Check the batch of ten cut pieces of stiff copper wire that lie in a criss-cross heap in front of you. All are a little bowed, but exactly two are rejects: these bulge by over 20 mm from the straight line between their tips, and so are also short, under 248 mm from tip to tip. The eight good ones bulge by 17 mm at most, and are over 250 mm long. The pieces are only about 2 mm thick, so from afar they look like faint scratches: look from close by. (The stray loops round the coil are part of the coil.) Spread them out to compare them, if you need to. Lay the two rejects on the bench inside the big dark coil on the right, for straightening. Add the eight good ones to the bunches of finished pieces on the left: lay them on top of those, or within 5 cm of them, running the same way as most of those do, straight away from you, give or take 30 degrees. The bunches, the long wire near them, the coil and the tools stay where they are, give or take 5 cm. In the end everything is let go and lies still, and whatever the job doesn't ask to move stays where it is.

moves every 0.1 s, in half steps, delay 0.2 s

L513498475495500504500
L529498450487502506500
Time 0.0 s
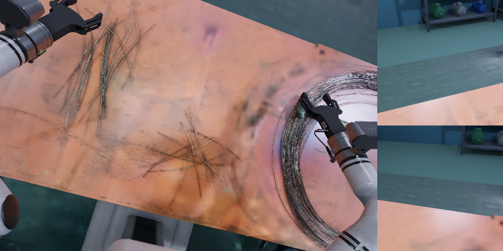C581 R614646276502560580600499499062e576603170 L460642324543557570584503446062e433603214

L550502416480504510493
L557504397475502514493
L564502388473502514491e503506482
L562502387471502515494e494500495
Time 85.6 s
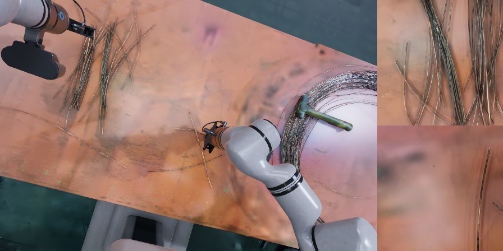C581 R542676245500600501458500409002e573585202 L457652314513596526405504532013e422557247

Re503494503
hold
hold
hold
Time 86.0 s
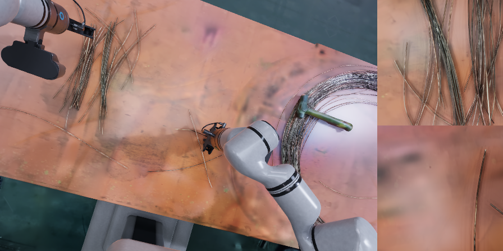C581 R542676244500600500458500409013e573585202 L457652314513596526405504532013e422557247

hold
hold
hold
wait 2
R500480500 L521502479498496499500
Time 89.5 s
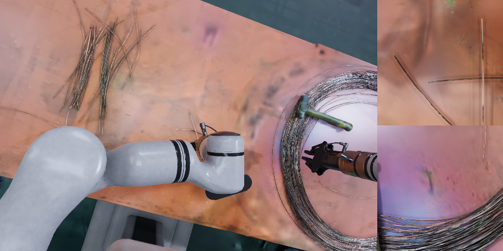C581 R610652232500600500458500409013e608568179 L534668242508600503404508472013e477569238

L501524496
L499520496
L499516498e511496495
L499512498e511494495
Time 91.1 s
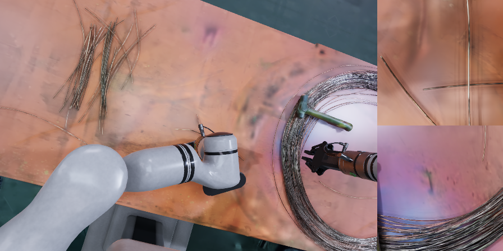C581 R610652232500600500458500409013e608568179 L534677241507600502404507473000e480572234

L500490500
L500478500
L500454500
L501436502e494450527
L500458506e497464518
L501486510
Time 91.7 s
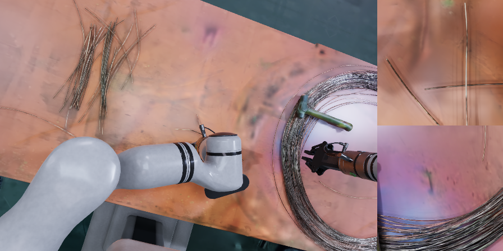C581 R610652232500600500458500409013e608568179 L534670240507600501404507472000e479569237

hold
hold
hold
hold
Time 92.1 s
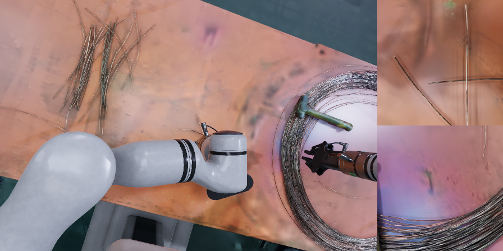C581 R610652232500600500458500409013e608568179 L534667242507600502404507472000e479565239

L499480498
L500460500
L514452483504500493514
L524454463506500486508
L530496453507502481511
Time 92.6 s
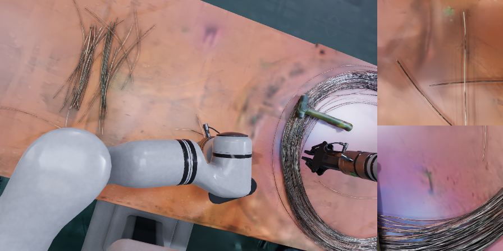C581 R610652232500600500458500409013e608568179 L535662240508600502404508472001e478563240

L531536457509502481505
L523542458504502486507
L519528465501502489500
L508514485
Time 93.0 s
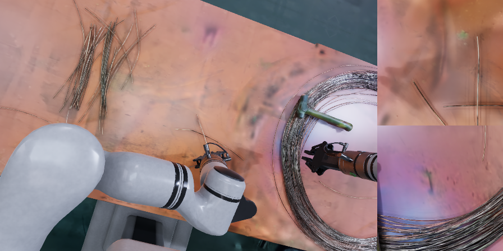C581 R610652232500600500458500409013e608568179 L541663231520598507406521472013e477563241

L500506494
L500502500
hold
L505516496
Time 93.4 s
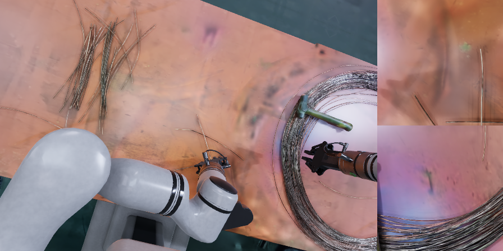C581 R610652232500600500458500409013e608568179 L542665228523597507407524473016e477566240

L508532493
L506534494
L507530496
L506524498
L505520496
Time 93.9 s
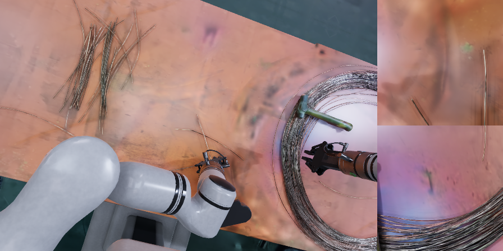C581 R610652232500600500458500409013e608568179 L544671228523597507407524473016e478569238

L504516499
L502512499
L502510499
L501508498
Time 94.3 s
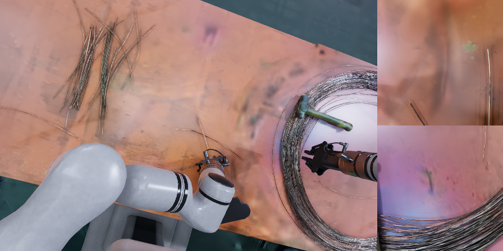C581 R610652232500600500458500409013e608568179 L545674228523597507407524473016e479571236

L499508498498500501493
L501512498498500501493
L502510499500500500488
L500500500500500500493
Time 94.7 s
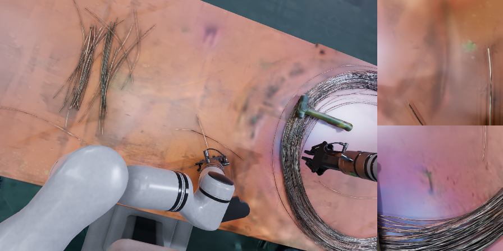C581 R610652232500600500458500409013e608568179 L545675228523597507407524473010e479572235

L500500500
hold
hold
hold
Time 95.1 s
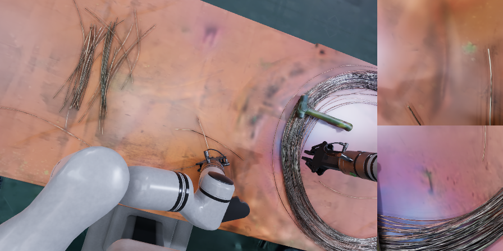C581 R610652232500600500458500409013e608568179 L545676228523597507407524474001e479572235

hold
L500488500
L500476500
L501454502
L499438504
L500460506
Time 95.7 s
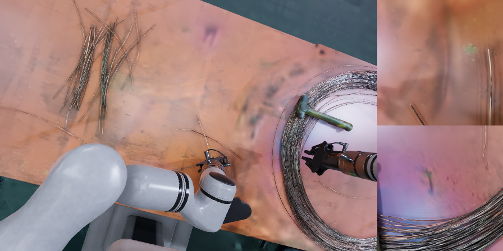C581 R610652232500600500458500409013e608568179 L545672227523597506407524473001e479570236

L500488508
hold
hold
hold
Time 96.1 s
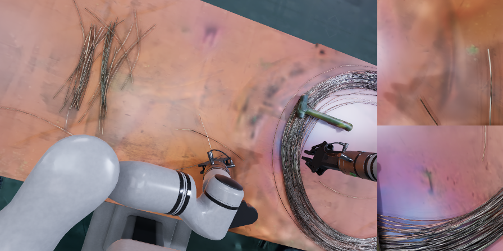C581 R610652232500600500458500409013e608568179 L545666228523597506407524473001e478566239

hold
L474498516502504499500
L448498535502508499500
L416496567502510501500
L398492583502514501500
L385494589502512501500
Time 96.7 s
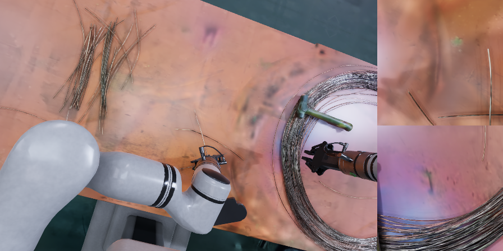C581 R610652232500600500458500409013e608568179 L538666232523597506405524479001e471565243

L385494589504512499500e370488527
L382492588504512499500e370490512
L380494587502510501500
L382494586502512501500
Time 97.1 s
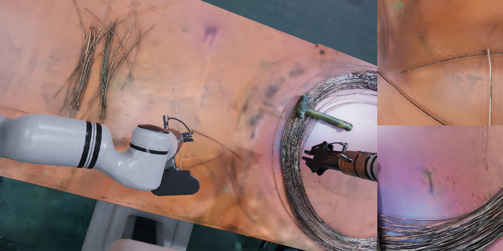C581 R610652232500600500458500409013e608568179 L515664248524597505403524493001e448561250

L384494585502512499500
L380494587502510499500e412490479
L381492584502508499500e423500475
L377496577501510502500
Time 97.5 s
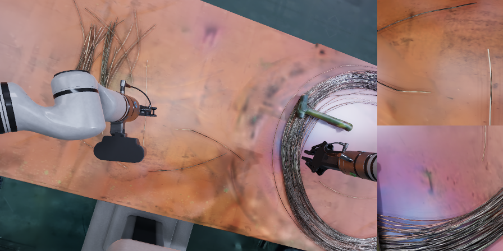C581 R610652232500600500458500409013e608568179 L492663266524597504403524508001e428557249

L380498574499512502500
L386502572501510502500
L391508569500512500500
L425532544498508501500
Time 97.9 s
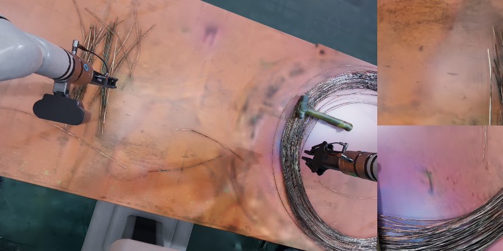C581 R610652232500600500458500409013e608568179 L468662283524597503405523520001e417558245

L465552517
L497546497
L505532496
L508516498499500498514
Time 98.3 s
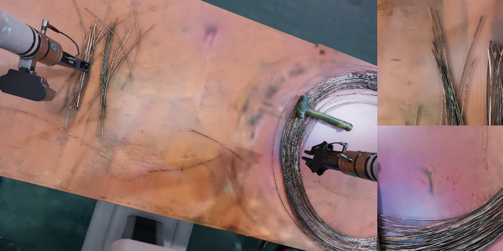C581 R610652232500600500458500409013e608568179 L453668292523597502405522524001e420564244

L504506499500500500513
L502500501502500499509
hold
L496502501
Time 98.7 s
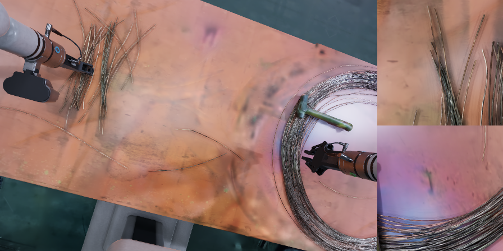C581 R610652232500600500458500409013e608568179 L454671292524597502406523524012e422567244

L496502499
hold
hold
hold
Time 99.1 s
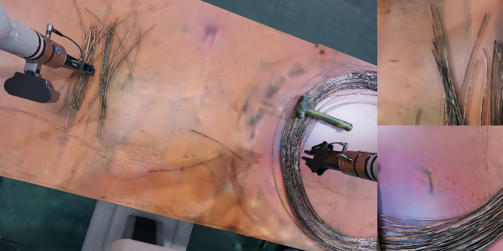C581 R610652232500600500458500409013e608568179 L454671292524597502406523524012e421566244

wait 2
L500478500
L500458500
L512434486501508502500
L527418467501518504500
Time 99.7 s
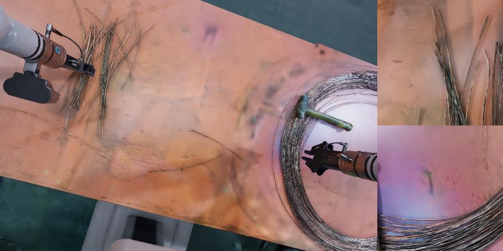C581 R610652232500600500458500409013e608568179 L454668291524597502406523524012e420564244

L552446443504534507500
L565482424507544510500
L580500411507548508500
L583502416506548506500e529504514
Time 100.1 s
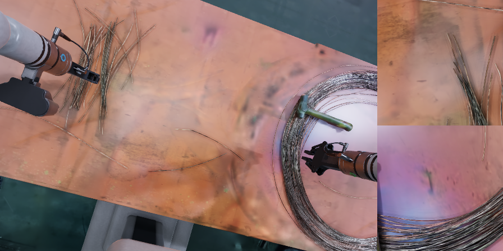C581 R610652232500600500458500409013e608568179 L463657281520598499410519540012e415555244

L585502414506548506500e545514518
L587506407505550509500
L587506407505550509500
L590504406504550507500
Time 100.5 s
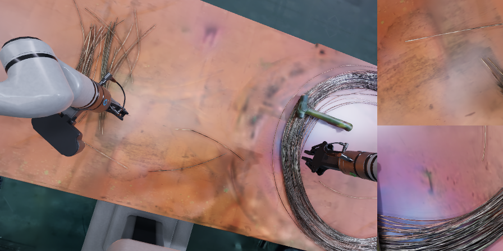C581 R610652232500600500458500409013e608568179 L479658262514599497428512568012e422555247

L589504402504550507500
L589504402505550509500
L587506402505550509500
L587508400504550507500e628530476
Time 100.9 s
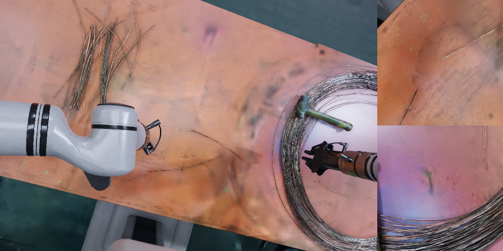C581 R610652232500600500458500409013e608568179 L496659243506600497455505589012e442557251

L574522413504538505500e607536466
L560532423501526504500
L539530449501512504500
L525526465
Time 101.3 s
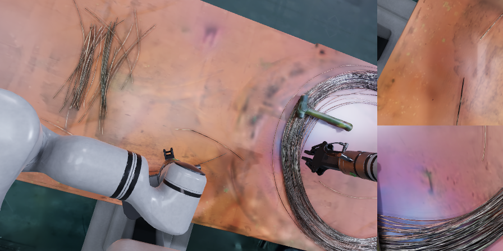C581 R610652232500600500458500409013e608568179 L512663226501600500482501598012e464562247

L512514484
L504504493
L502500499
hold
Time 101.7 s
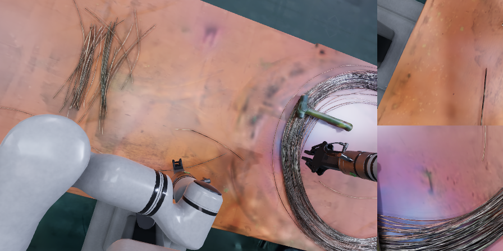C581 R610652232500600500458500409013e608568179 L517667220500600500486500599012e472566242

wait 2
L504512499
L508524500
L505530496
L501530496
L499524496
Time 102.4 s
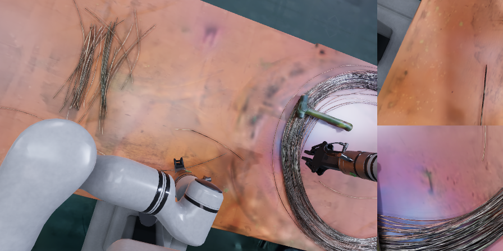C581 R610652232500600500458500409013e608568179 L518670221500600500486500599012e473567241

L499518496
L499514496
L499512498
L500510500
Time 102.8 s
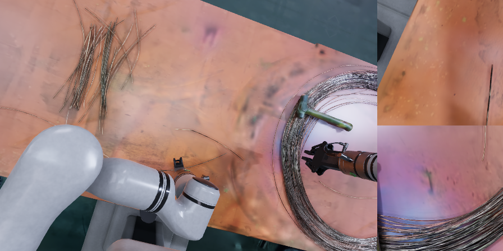C581 R610652232500600500458500409013e608568179 L518674220500600500486500599012e473570240

L499508498
L499508498
L499510498
L499508498
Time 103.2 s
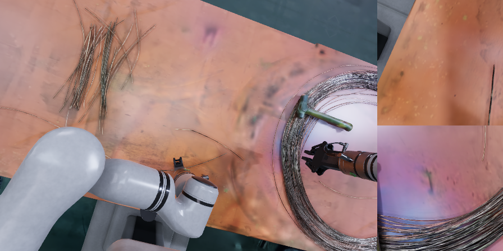C581 R610652232500600500458500409013e608568179 L518676220500600500486500599012e473571239

L499504498
L498502499500502500488
L498502499500502500488
hold
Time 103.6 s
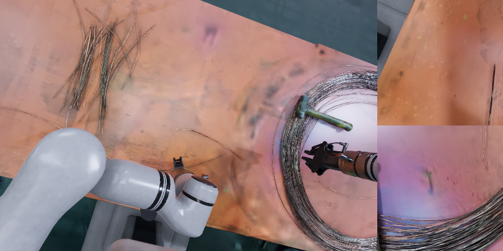C581 R610652232500600500458500409013e608568179 L518677220500600500486500599009e473571239

hold
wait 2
L499488498
L500476500
L499454504
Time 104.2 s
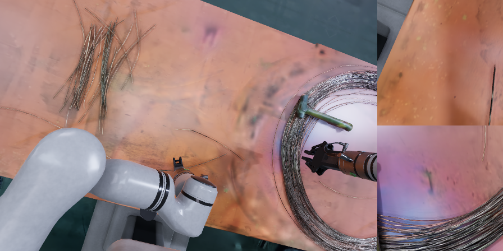C581 R610652232500600500458500409013e608568179 L518677220500600500487500599001e473571239

L500438506e491470517
L500460506
L496488507
L499498502
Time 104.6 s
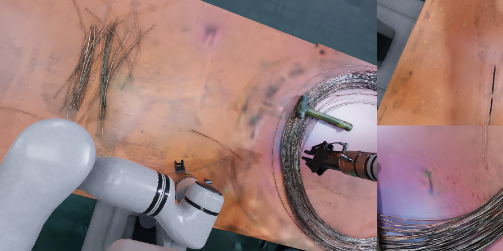C581 R610652232500600500458500409013e608568179 L518668219500600500487500599001e472568241

hold
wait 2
L480498523500488500500
L460498541500478500500
L432496573500466500500
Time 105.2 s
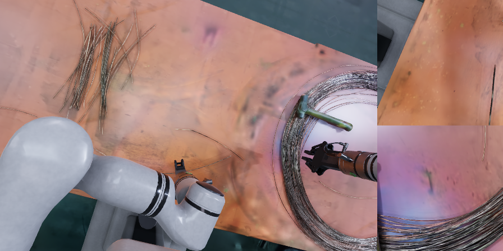C581 R610652232500600500458500409013e608568179 L517667220500600500485500599001e470567243

L415494591500456500500
L404496602500450500500
L405496600500452500500
L403494601500450500500
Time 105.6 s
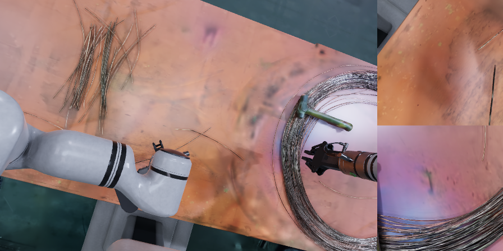C581 R610652232500600500458500409013e608568179 L503666235500600500461500592001e455565248

L403494601500450500500
L401494601501450502500
L404494598502452499500
L404494596502452499500e437498484
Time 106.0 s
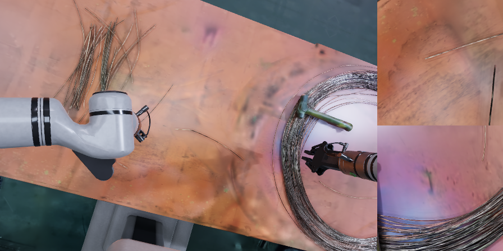C581 R610652232500600500458500409013e608568179 L484665255500600499431500573001e435561249

L401494595500450500500e452504485
L403504586499450502500
L410512582498450501500
L445530552500470500500
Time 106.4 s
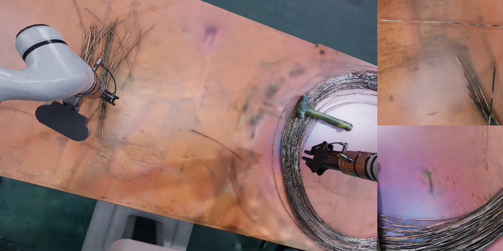C581 R610652232500600500458500409013e608568179 L464664276500600500410500544001e424561247

L475548520500490500500
L499544502
L499532498
L503516497498500499514
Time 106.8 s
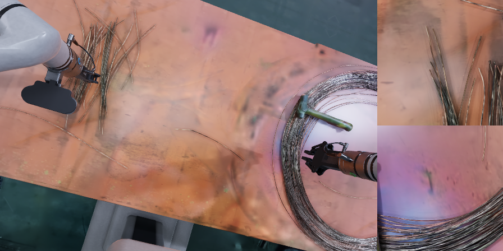C581 R610652232500600500458500409013e608568179 L454670286500600501404499527001e425564246

L499506498498500501513
L502502499500500500510
hold
hold
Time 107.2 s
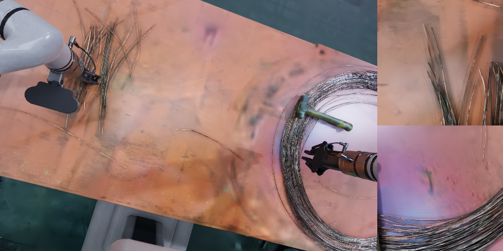C581 R610652232500600500458500409013e608568179 L453673286500600500404500527012e427567246

hold
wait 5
R475502506 L499480498
R451506511 L499460498
R413514516 L493434504
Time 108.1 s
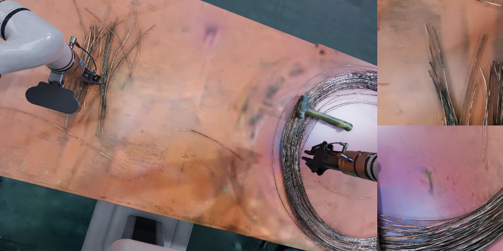C581 R610652232500600501457500410013e608569180 L454672286500600500404500527013e426566246

R387516522 L495418506
R372516526 L496432507
R372516526 L494452506
R370518527 L496476501
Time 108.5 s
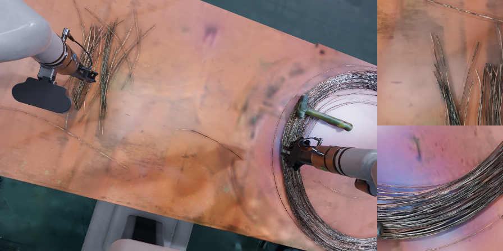C581 R592655235500600500456500410013e603573184 L454660285500600500404500527013e422559247

R368516527e425538554 L499490502
R370516525e416536553
R367520524
R387528520
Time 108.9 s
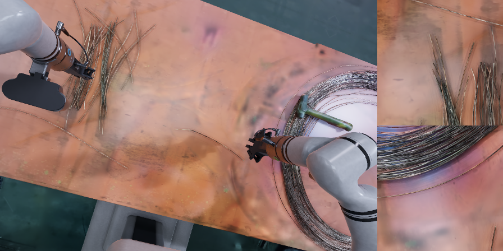C581 R566658241500600501456501410013e591579194 L454656286500600500404500527013e421556247

R403534519
R436532511
R456526507
R482514503
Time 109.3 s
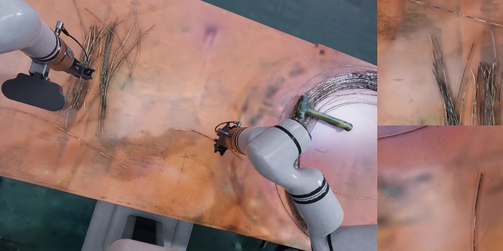C581 R546664245500600500457500410013e577583201 L454656286500600500404500527013e421556247

R490504503
hold
hold
hold
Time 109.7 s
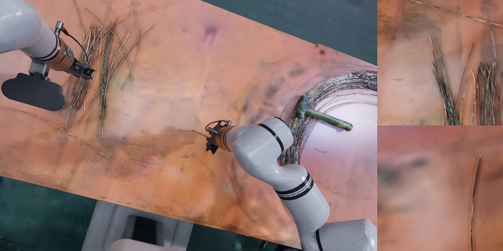C581 R542667245500600500457500410013e573584202 L454656286500600500404500527013e421556247

R498512499499500498500
R499524496
R499528496
R499530498
R499526498
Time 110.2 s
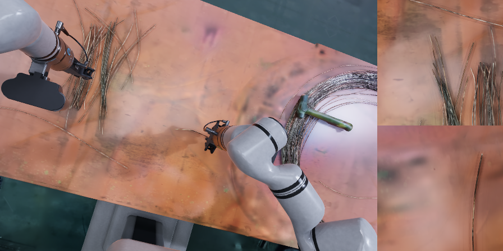C581 R542670245501600500458501409013e572585202 L454655286500600500404500527013e421556247

R499520496
R499516498e504492505
R499512498e506490506
R503504503
